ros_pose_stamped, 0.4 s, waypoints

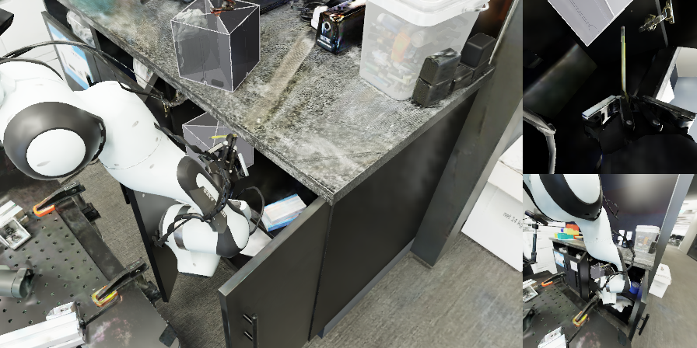R 717 90 271, 74 62 27, -63 50 60, 7. Camera 261 -601 1028, 43 53 -73, 78 -62 0
pose: {position: {x: 0.7167, y: 0.0896, z: 0.2707}, orientation: {x: -0.008, y: 0.605, z: 0.501, w: 0.619}}
gripper: {position: 0.0068}

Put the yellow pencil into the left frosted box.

pose: {position: {x: 0.7244, y: 0.1680, z: 0.2608}, orientation: {x: -0.134, y: 0.666, z: 0.413, w: 0.606}}
gripper: {position: 0.0000}
